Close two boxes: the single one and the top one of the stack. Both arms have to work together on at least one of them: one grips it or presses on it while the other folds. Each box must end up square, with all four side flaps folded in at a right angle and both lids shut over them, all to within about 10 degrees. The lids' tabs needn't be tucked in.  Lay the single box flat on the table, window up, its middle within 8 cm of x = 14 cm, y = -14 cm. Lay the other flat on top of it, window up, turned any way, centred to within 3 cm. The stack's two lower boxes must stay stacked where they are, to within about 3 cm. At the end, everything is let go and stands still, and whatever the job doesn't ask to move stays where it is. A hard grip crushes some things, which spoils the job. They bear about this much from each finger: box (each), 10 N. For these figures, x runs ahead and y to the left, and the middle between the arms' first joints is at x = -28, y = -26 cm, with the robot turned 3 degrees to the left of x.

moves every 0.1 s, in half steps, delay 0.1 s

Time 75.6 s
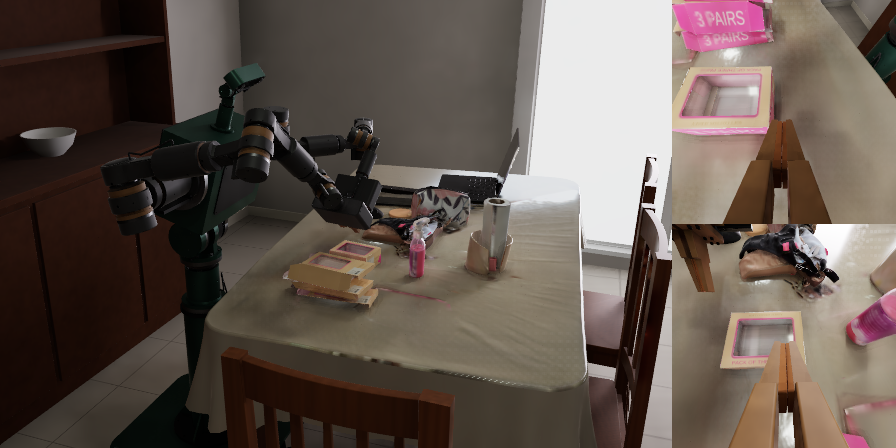C520 R513675711537570561585500448000e456581608 L502684745465571439413500550000e522638866

R497500480497502500500e493492490
R489500431490500502500e472478462
R475496373483500506500e448464428
R454490334480500509500e420454404
R438482322480500509500e400452393
R422478333485500510500e388458398
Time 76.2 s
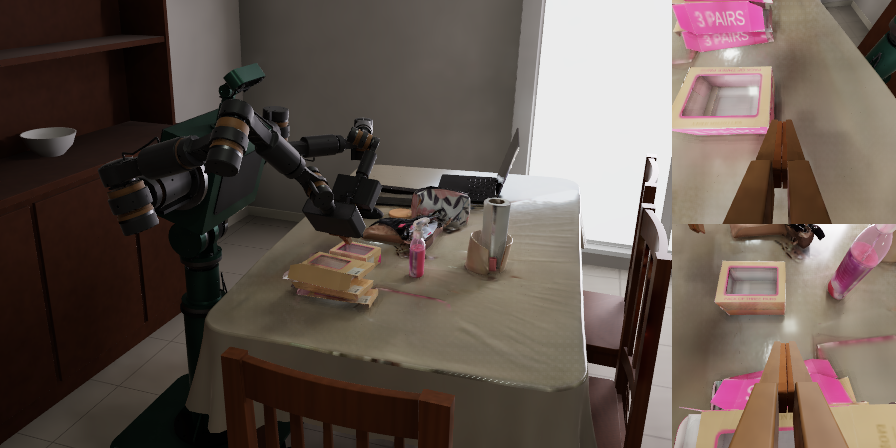C520 R504674683533580551586497449000e444574593 L502684745465571439413500550000e522638866

R415474363490500510500e386470410
R427478400494502506500e404482430
R454486444497500503500e440492459
R484492479e476496485
R498498496
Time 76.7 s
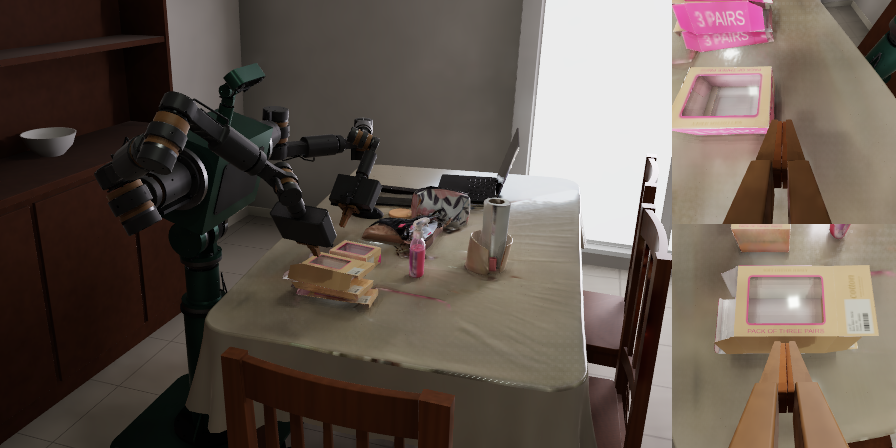C520 R485670656526585545587500450000e421568575 L502684745465571439413500550000e521638866

hold
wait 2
L499500499500498500500e500498500
L501500496501496501500e504498496
L503500491504494504500e508498489
L504498484506492506500e512498481
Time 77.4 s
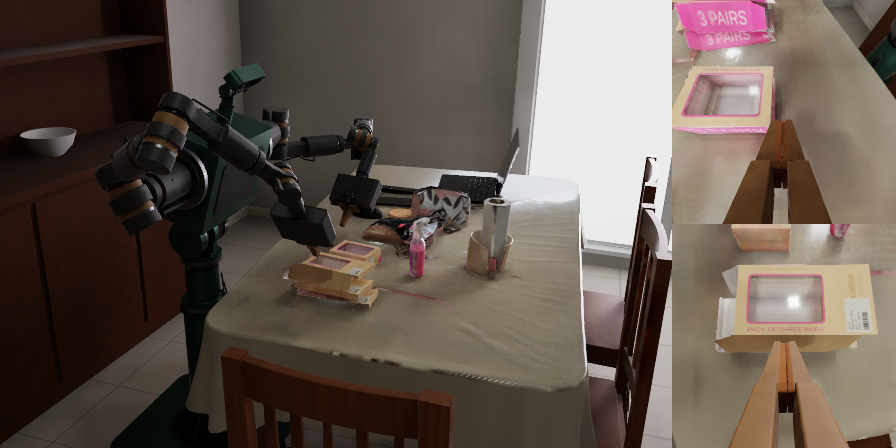C520 R485670656526585545587500450000e421568575 L502683745465571438412499548000e522638865

L507498479507490507500e515496476
L508498474509488508500e516496471
L506496470509486508500e519494468
L506496467510482510500e519492466
L508496463512480511500e520492459
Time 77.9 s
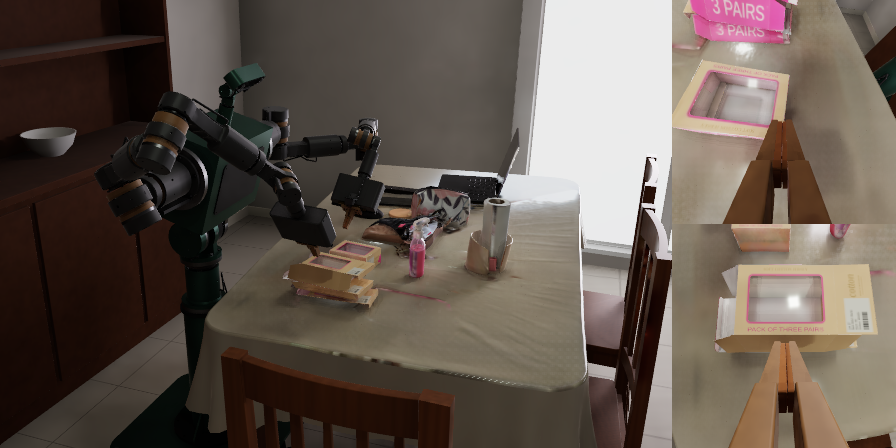C520 R485670656526585545587500450000e421568575 L504683739467573440407488536000e526637858

L506496459510480513500e522492454
L506496456512478514500e522490451
L506494453514476514500e522488446
L503494450513474512500e520486442
L502494449513474512500e519484443
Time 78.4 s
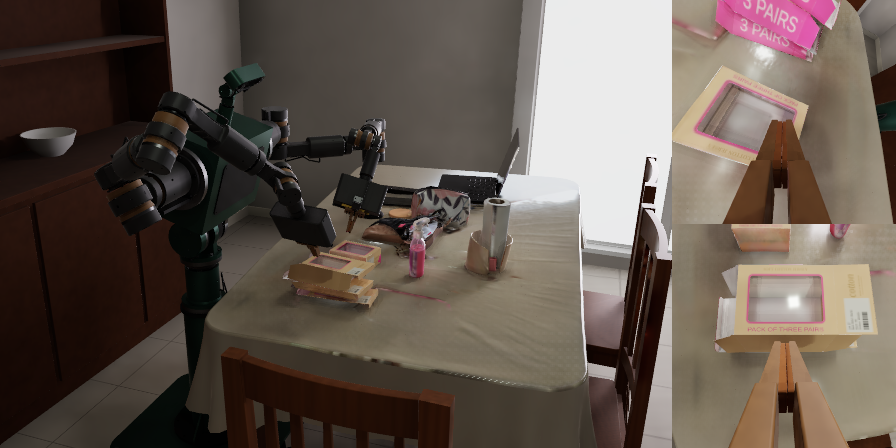C520 R485670656526585545587500450000e421568575 L507682727471576443405473512000e532634845

L502492449514472514500e516484440
L500490445512470514500e513484437
L496492444510472513500e510482438
L495492445512472514500e509480436
L492492445510470513500e506480433
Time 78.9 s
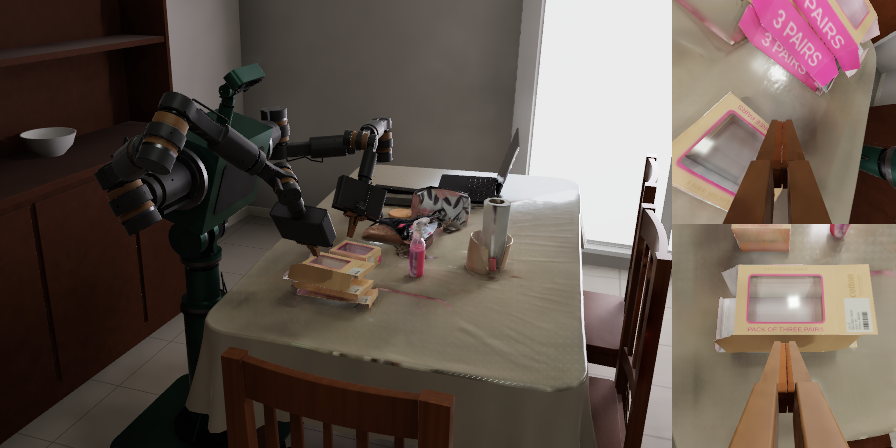C520 R485670656526585545587500450000e421568575 L507680713476580445410460481000e535630828

L492490445510470510500e504480435
L489490445512470511500e500480434
L488490447509470511500e497480436
L485492449506472511500e495482442
L485492452506472508500e493482444
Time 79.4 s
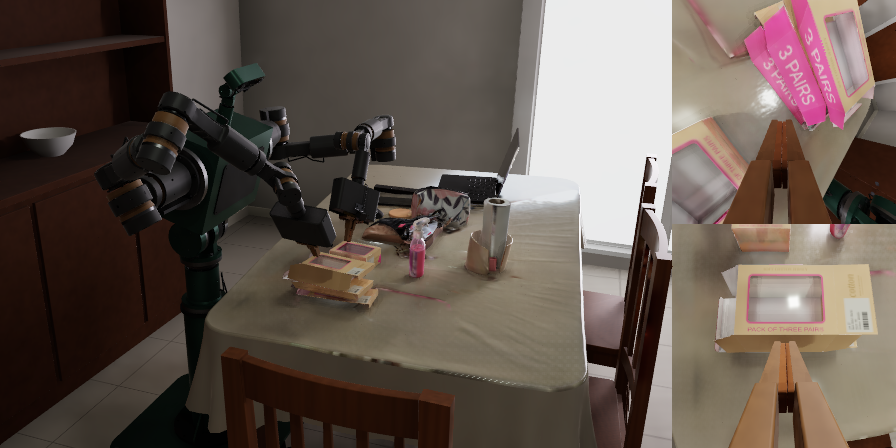C520 R485670656526585545587500450000e421568575 L505678698483583447425454452000e536625811

L485492452506472508500e492482445
L484492456503474508500e490484449
L485494461504478507500e491486455
L485494464504480507500e489486456
L484494468500480506500e489488462
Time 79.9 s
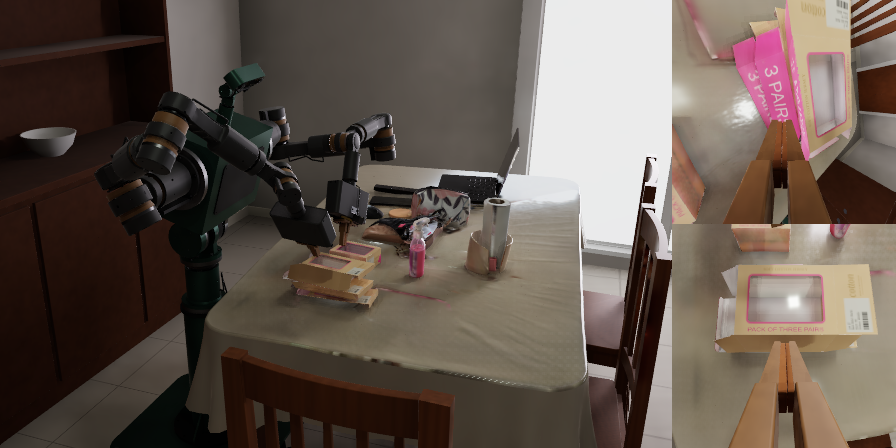C520 R485670656526585545587500450000e421568575 L502676687489585448444452433000e534621798

L485494472502484504500e491490469
L487496476502486504500e491490472
L488496480500488503500e492492479
L493498487500494503500e494496486
L496498493e498498493
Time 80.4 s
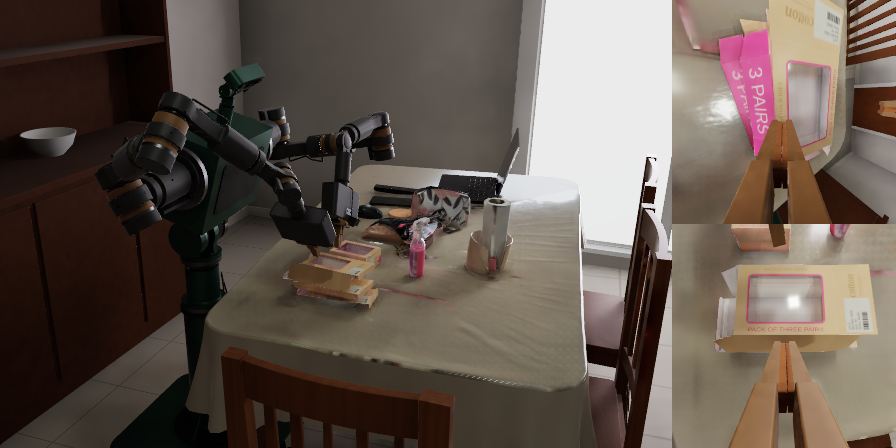C520 R485670656526585545587500450000e421568575 L499675680494585448455451425000e531618790

Le500498497
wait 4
R499512499499500501530 L501504499500498500514
R497524494494500503530 L501506499500498500510
R497528494493500504523 L501506499500500500505
R497526494493500504511 L503506500
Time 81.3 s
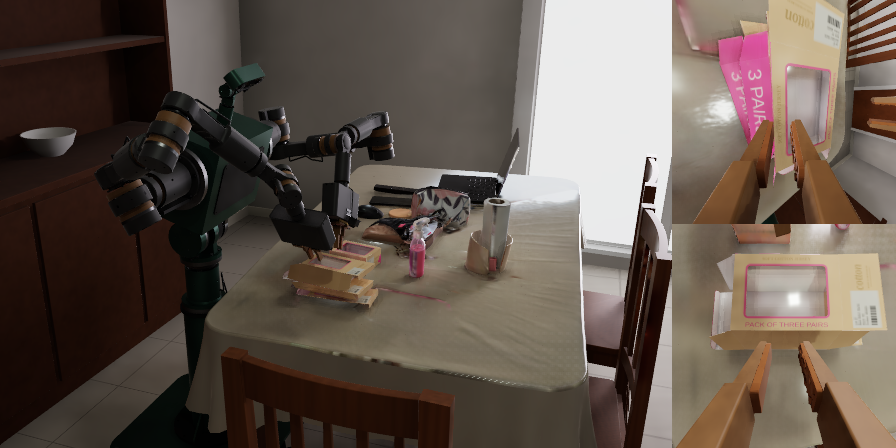C520 R485673655525587543587500451023e422568576 L499675680494585448457451425011e531618789

R497526494493500504500 L503506500
R497528494493500504500 L501506499
R497520497 L501504499
R497520497494500503530 L503504500500502500508
R497526494493500504530 L503506500500502500509
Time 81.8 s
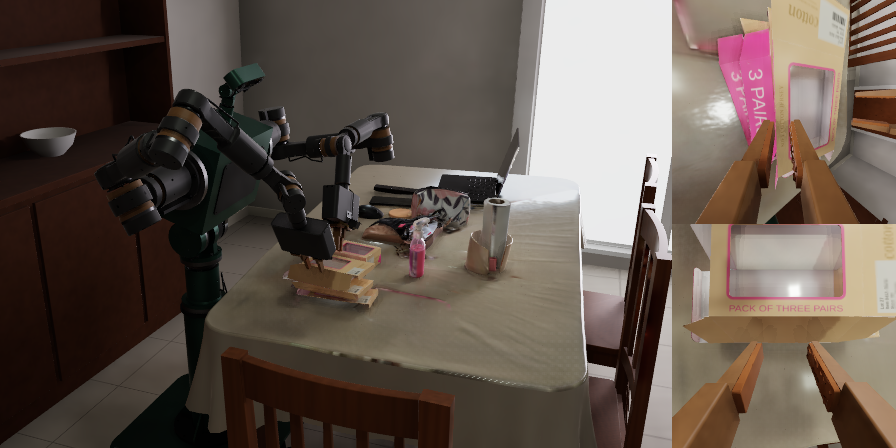C520 R484679654522590538587500450034e427568580 L499676680494585448456451425013e531619789

R497528494493500504521 L503506500
R497528494493500504509 L501506499
R497526494493500504500 L501506499
R497526494493500504500 L503506500
R497520497 L503504500
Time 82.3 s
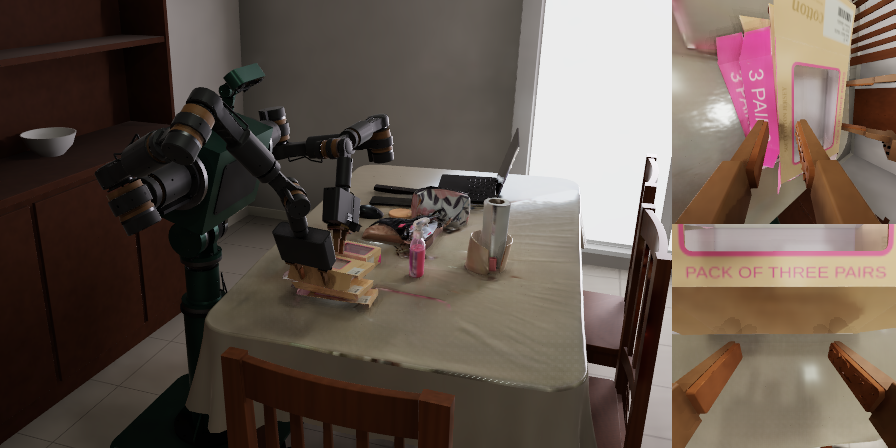C520 R484686652518593532587500450059e432568585 L500678679493585448456451425019e531620789

R500520503 L498508496
R502526504 L496512493
R502528504 L496514493
R502526504 L496514493
R503514508 L494508492
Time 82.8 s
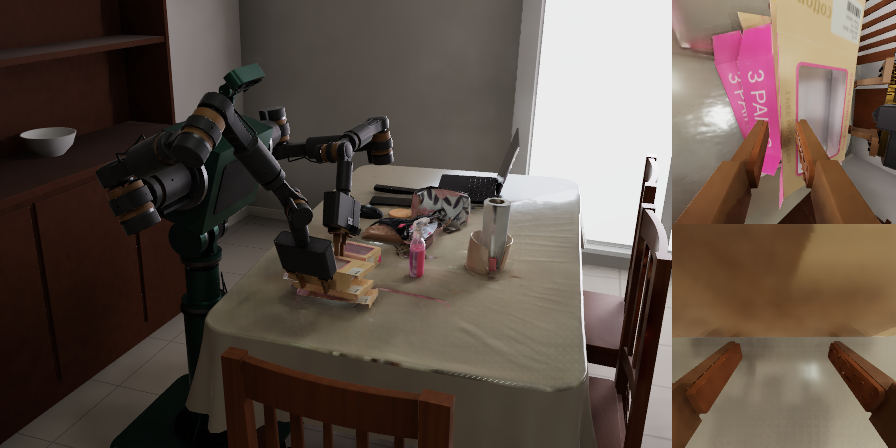C520 R484692652518594531587500450059e436570588 L500680678494585448456451425019e531621788

R506502514 L493502487
R507500513 L491498486
R506500508 L493496487
R504498507 L493494487
R503498508 L493494487
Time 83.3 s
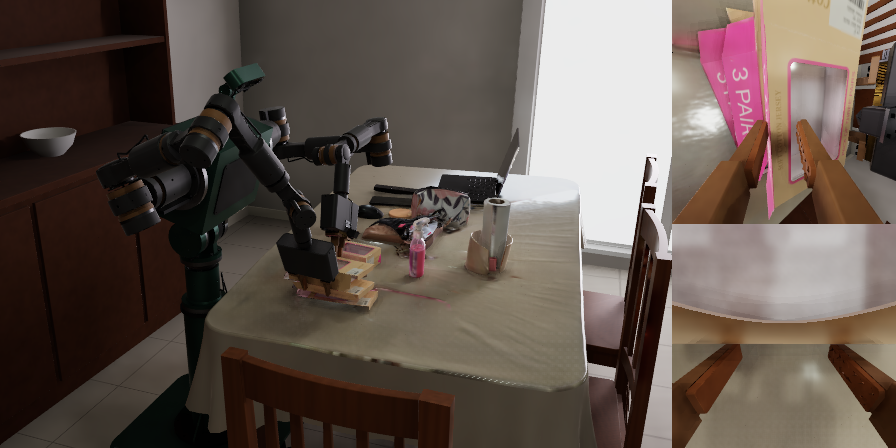C520 R485694654517594530587500450059e439571591 L498681675494585448456451425020e530621785

R499490501485500507500 L493496490500500500512
R494482492472500515500 L493498490500500500512
R500486494483500509500 L497500494500500500505
R501488499483500509500
R499484499476500513500
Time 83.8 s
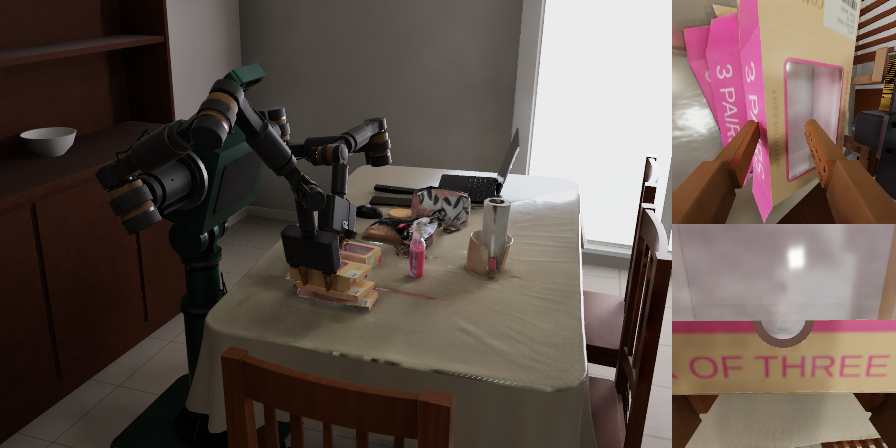C520 R485691654509598517587500450059e441565602 L497681673494585448456451425032e528621782

R500486503480498509500
R506492508487498505500 L497500497
R506496511489500506500 L497500494
R506498508492500506500 L497500494
R504498507 L497498497
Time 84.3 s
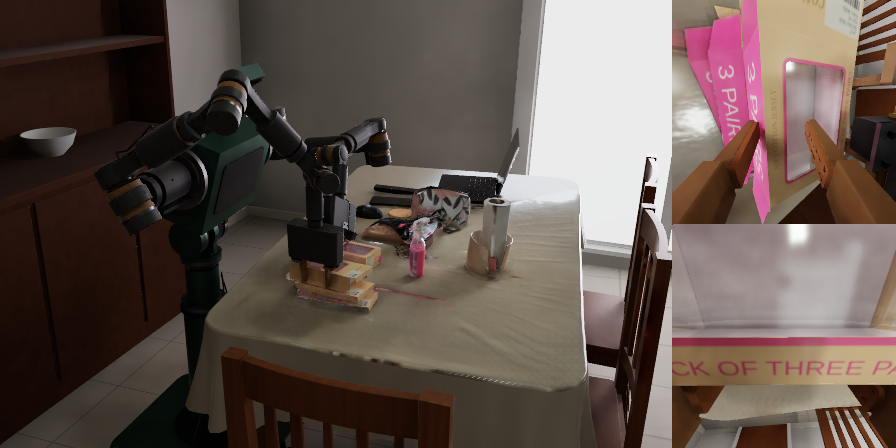C520 R485689654500600501586500450059e443563616 L497681673494586449456452424032e528621782

R503496506 L499496499
R502486504 L499484499
R503474503 L497474497
R503470503 L497470497
R502472504 L499470499
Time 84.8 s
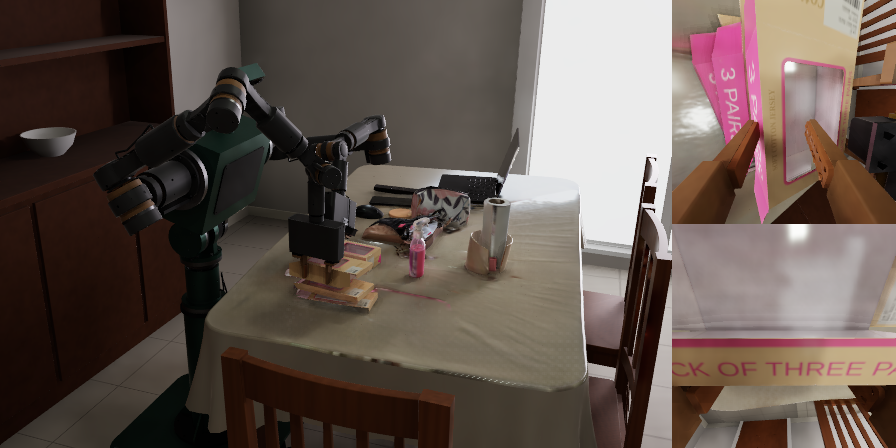C520 R485686654499600500587501450059e442562617 L497678673494586449456452424032e528619782

R502482504 L500482497
R503494503 L498494496
R503500503 L497498497
R502500504
R502498504
R502498504
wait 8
R506500514 L502498510
R509500525 L505498521500502503500
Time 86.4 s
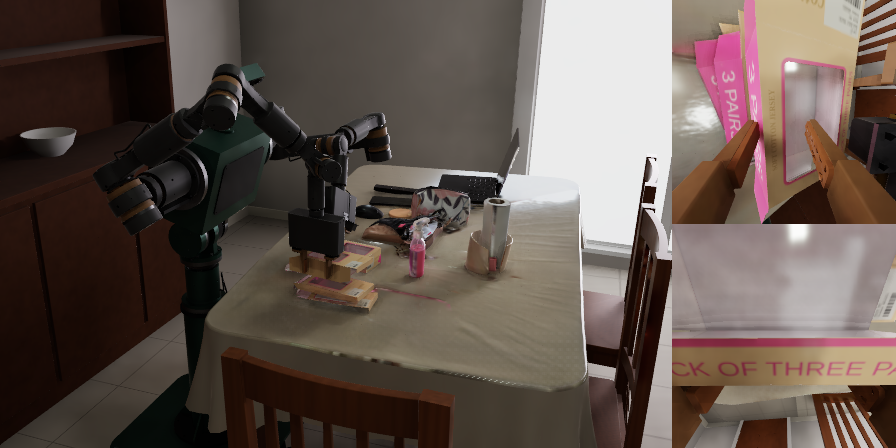C520 R485683655500600500587500450059e441560617 L497675673494586449456452424032e528617782

R509498528 L508498524
R509500528 L509498525
R508500527 L508500521500502503500
R508500527 L506500520
R509500528 L508500524
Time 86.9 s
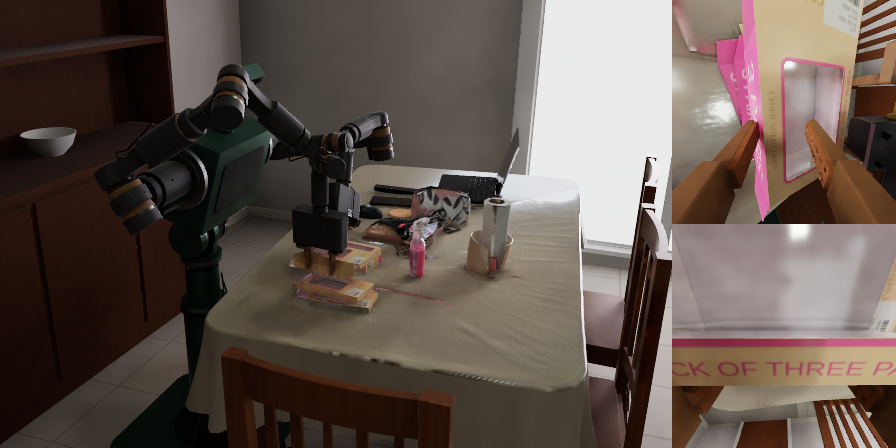C520 R487683661500600500586500450059e443561621 L499675680492586450455452425032e531618788

R509500528 L508500524501500501500
R511500529 L508500524
R508500524 L506498520500502503500
R508500524 L506498520
R509500528 L509500522
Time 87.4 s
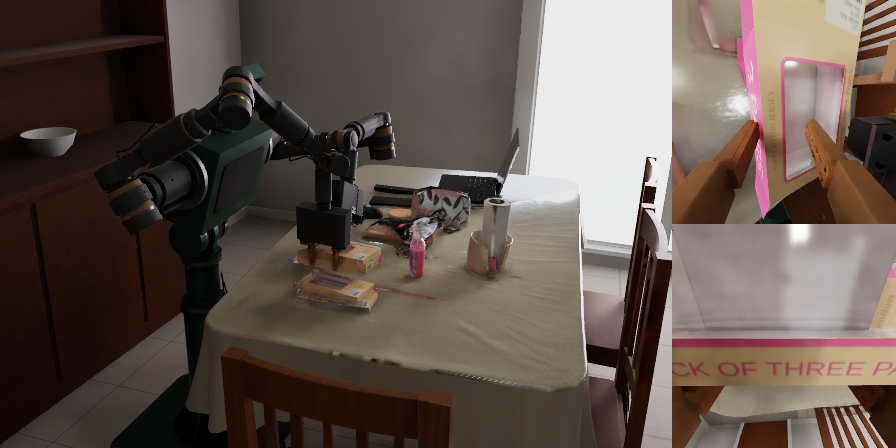C520 R490683668500600500587500450059e445562626 L502675686491586451455452425032e533619795

R509502531 L509500525500500503500
R509502531 L508500524502500504500
R508500524 L506500520
R508500524 L506500520500502503500
R509502528 L506500523
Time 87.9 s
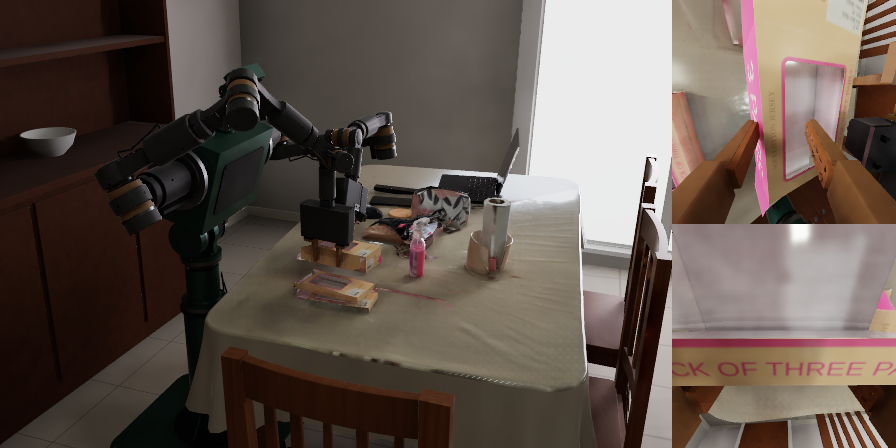C520 R492683674500600500586500450059e447564631 L504675693488587452456452424032e534620801

R511502529 L508500524
R508500530 L509500525501502501500
R506500525 L506500520
R509502525 L507500518
R509502528 L508502524500500503500
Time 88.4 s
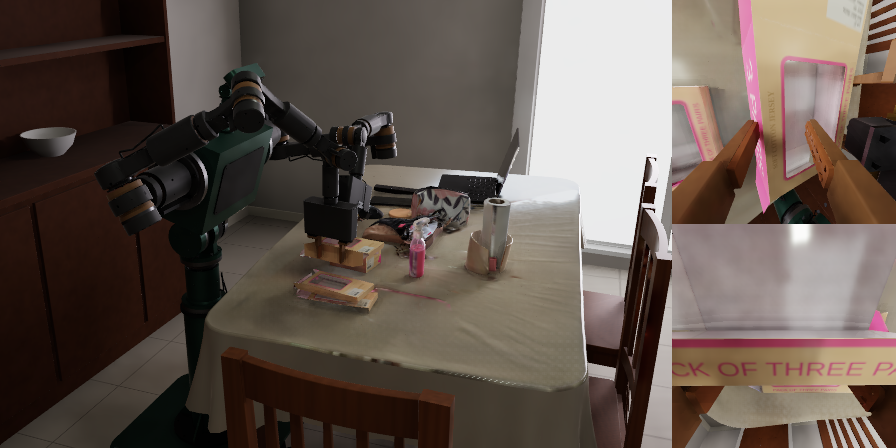C520 R494683680500600500587500450059e449566636 L506675699487587453455452424032e535621807

R509502528 L508502524
R509502528 L508502524500502503500
R508500524 L506500520
R508500527 L506500520500500503500
R509502528 L508502524
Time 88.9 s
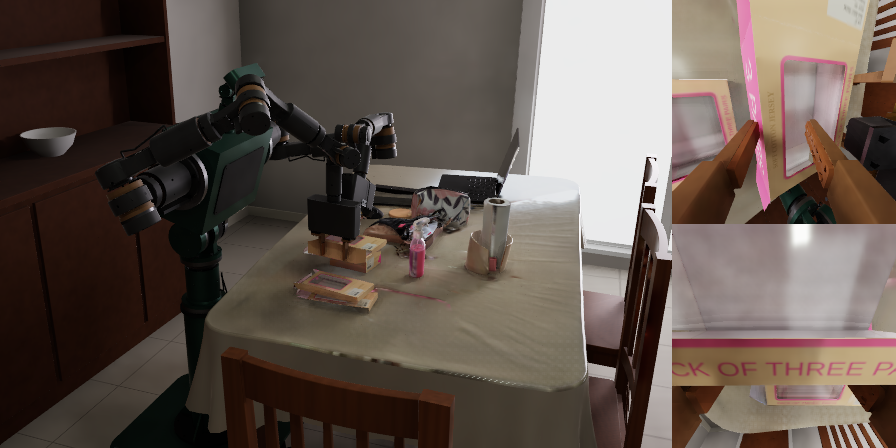C520 R496684687500600500587500450059e450569641 L508676705484587453456452425032e536623813

R511502529 L508502524501500501500
R509502531500498500500 L508502524503502503500
R506502525 L506500520
R508502524 L506500520
R509504528 L508502524500500503500
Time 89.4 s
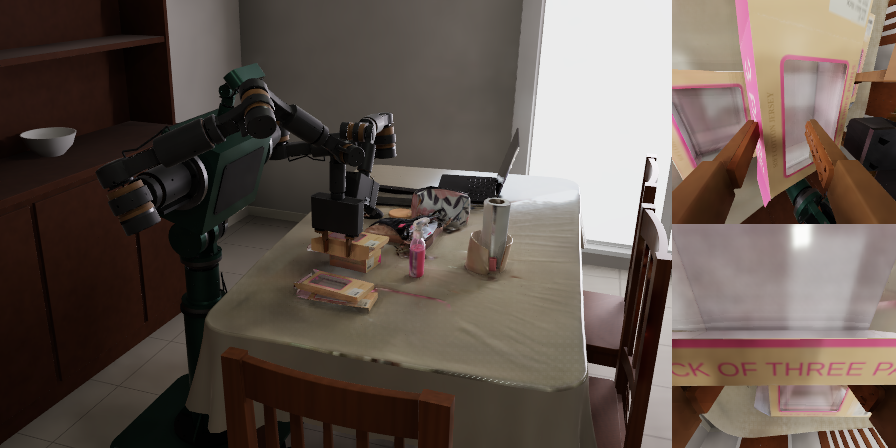C520 R498684693500600500587500451059e452572646 L510676711482588455456452424032e536624819

R509504531 L509502525
R508502530 L508502524500502503500
R506502525 L506502520
R508502524 L507502518
R509504528 L509502522500500503500
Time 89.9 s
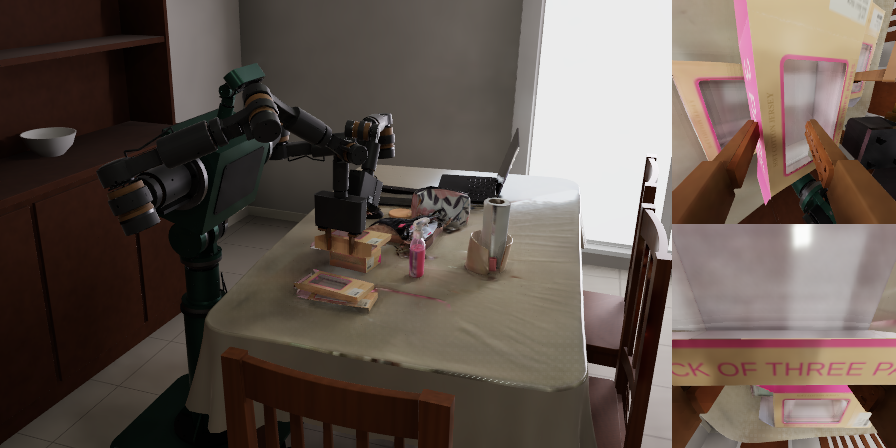C520 R500685700500600500587500451059e453576651 L512677718480587456456452424032e536626826

R509504531 L508502524
R508504530 L508502524501500501500
R508502524 L506502520
R509502525 L506502520500502503500
R509504528 L508502524
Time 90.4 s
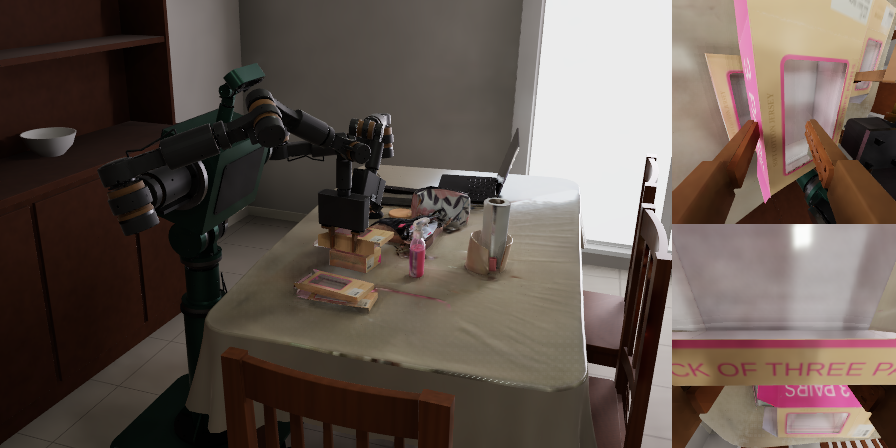C520 R502686706500600500587500451059e454580657 L514678725478588457456452424032e535627831

R508504530 L508502524
R508504530 L508502524500500503500
R506504525 L506502520
R503514514 L503514508
R503524506 L500524500
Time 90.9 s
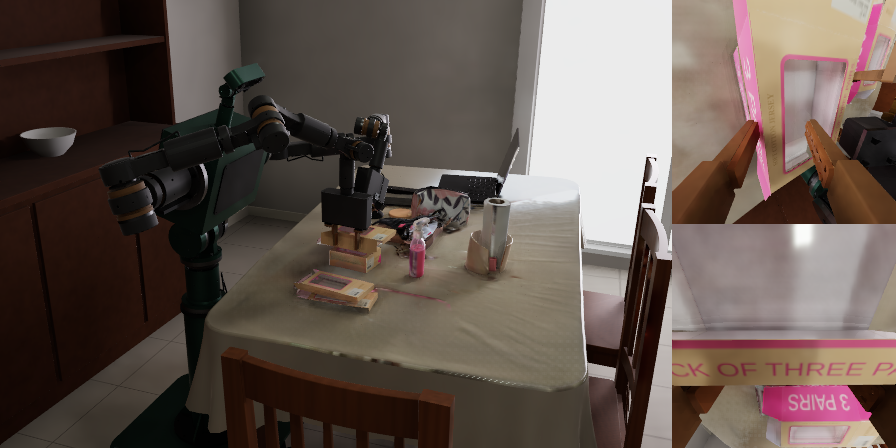C520 R504688712500600500587500451059e455584661 L516679731477587457457451424032e534629837

R500520503 L499520499
R500512503 L499512499
R496506496 L502506507
R491502489 L506502514
R487496488508500494500 L507502513
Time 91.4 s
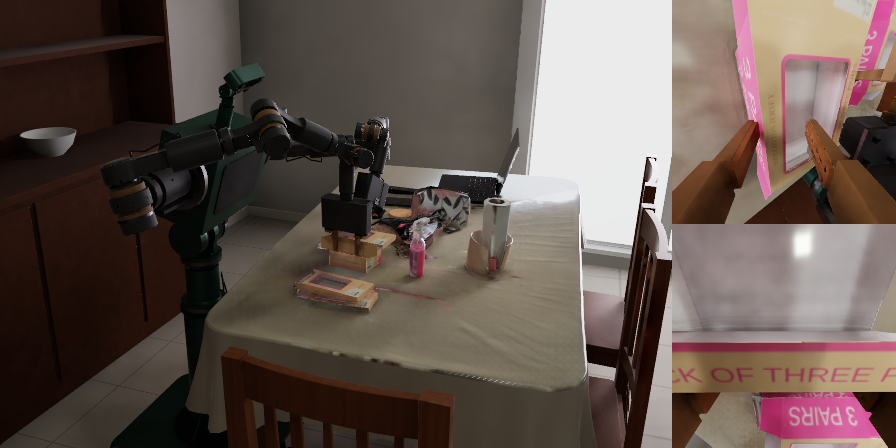C520 R504691713500600501587500451059e456585660 L516683732476587457457451424032e534632838

R487492488518500490500 L509502508
R483484495520500491485 L504502504
R485480505521500490485
R489482503517500491493
R489484503515500493483
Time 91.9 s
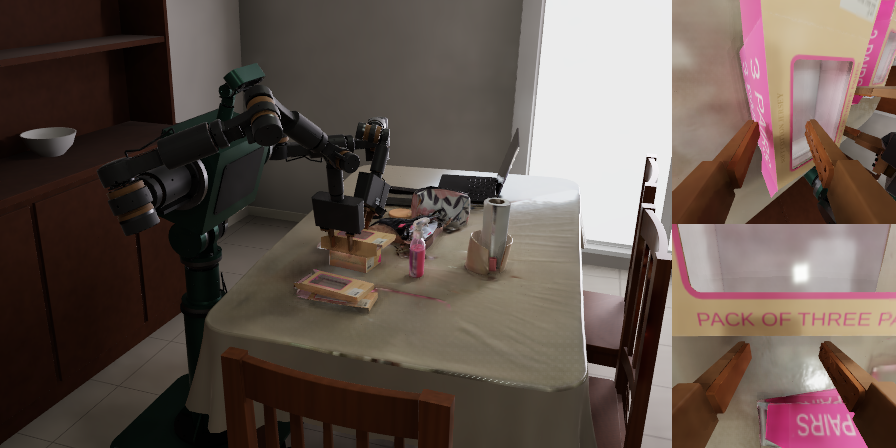C520 R501688713510598517587500451046e454576649 L517683733476587457457450425032e533632840

R490484507517500491483
R487486505514500491492
R492488503511500494500
R489490503510500496483
R492490503511500494484
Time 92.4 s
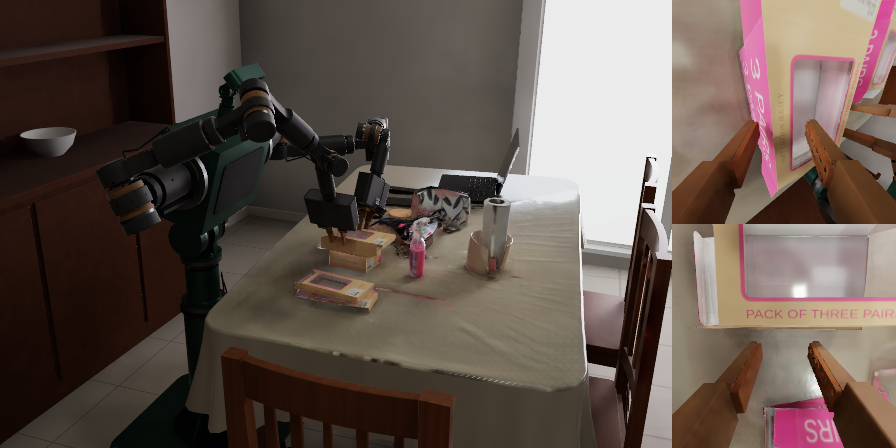C520 R499684714517594530587500451027e452571640 L517683733476587457457450425032e533632840

R492492503510500496492
R494492503508500497500
R494492503508500497500
R494492503507500496500
R496494502506500497500
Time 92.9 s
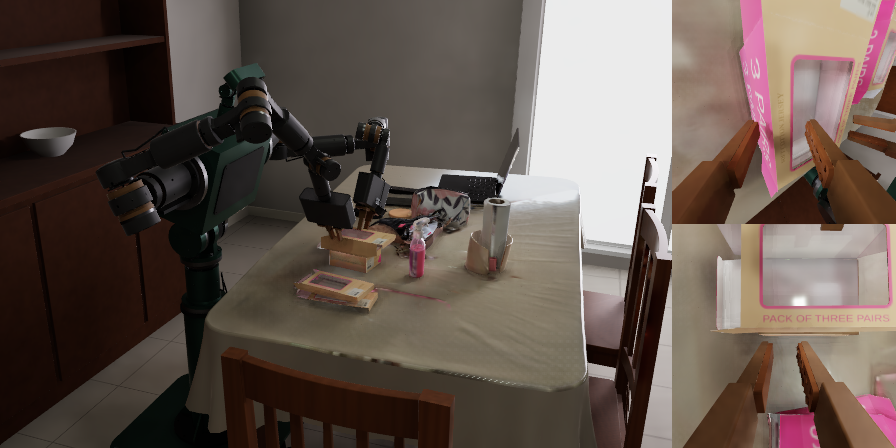C520 R498682715521590538587500451016e452570634 L517683733476587457457450425032e533632840

R496496502506500497484
R496496502506500497484
R496496502504500498493
R497496503504500498500
R497496503
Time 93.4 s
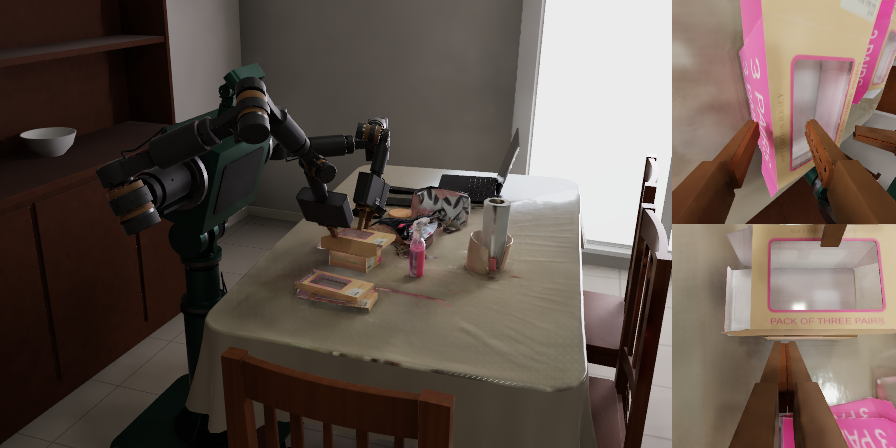C520 R497680715524587543587500451000e451569631 L517683733476587457457450425032e533632840

R496496502503500497500
R499496501506500497500
R497498500
R496496502504500498500
R497496503
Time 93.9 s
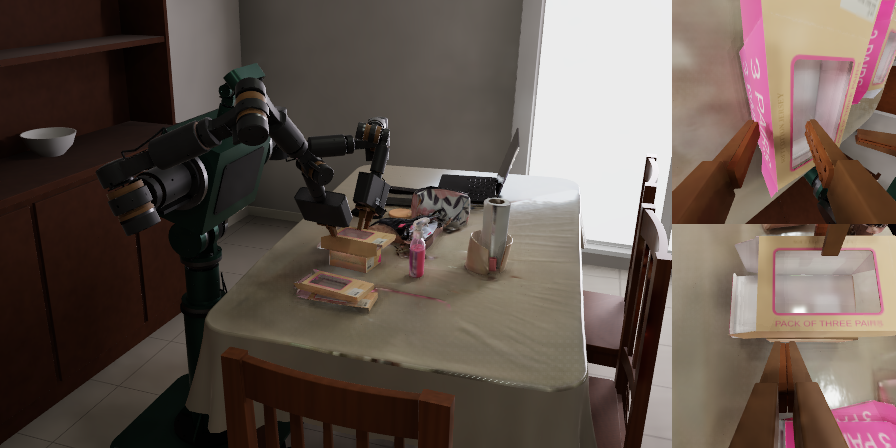C520 R496679716526585546587500451000e451569628 L517683733476587457457450425032e533632840

R497498500503500497500
R499496501506500497500
R496496502
R496498502503502500500
hold
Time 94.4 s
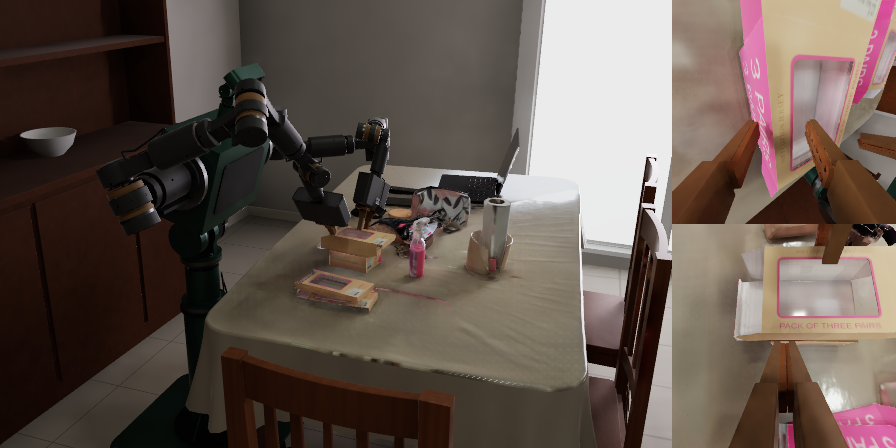C520 R495678716527583549587500451000e451569626 L517683733476587457457450425032e533632840

hold
hold
hold
R492506503
R483514506497500500500 L500502500
R480516506 L501504501
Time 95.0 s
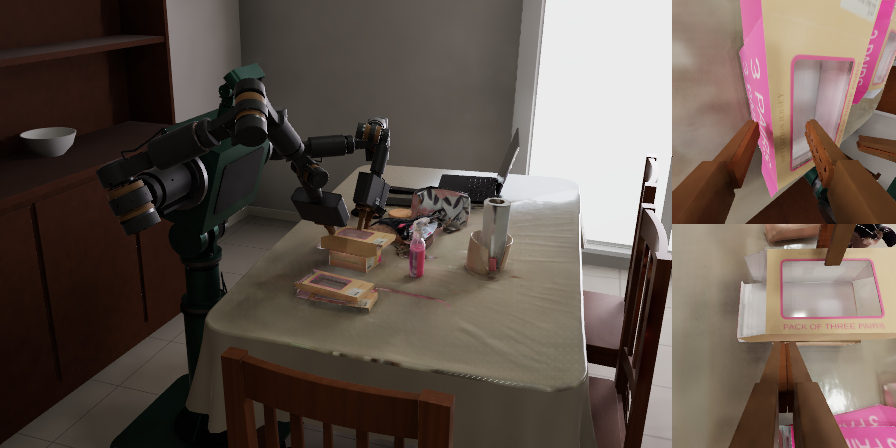C520 R494679717528583549587500451000e451569627 L517683733476587457457450425032e533632840

R480514506 L501504501
R483512506
R485510505499500501500 L500502500
R486510503 L500504500
R487510505499498501500
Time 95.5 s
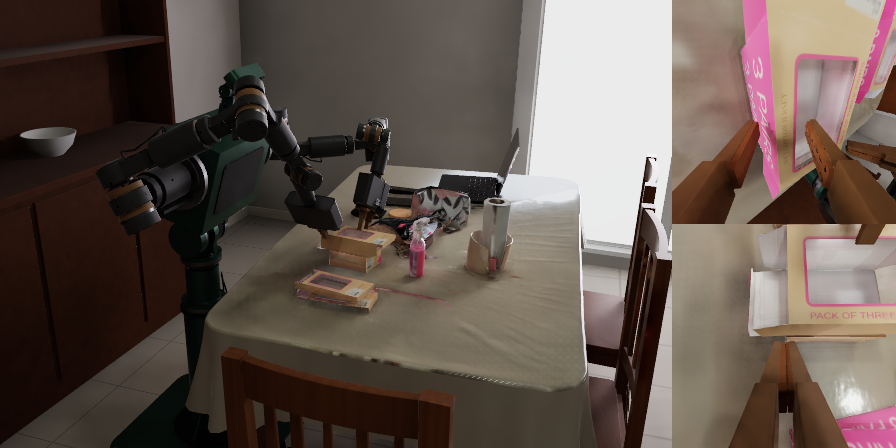C520 R490682718527583548587500451000e450568631 L517684733476587457457450425032e533633840

R489508503
R492506503 L501502501
R492506503497500500500
R494506503
R496506504 L500502500
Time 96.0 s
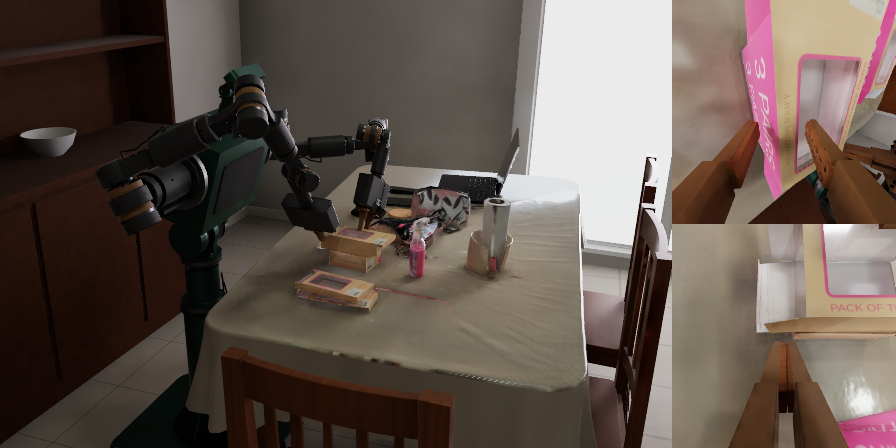C520 R487684719526584547587500451000e450568634 L517684733476587457457450425032e533633840

R496508504
R496506504
R494504503
R496506502 L500502500
R497506503
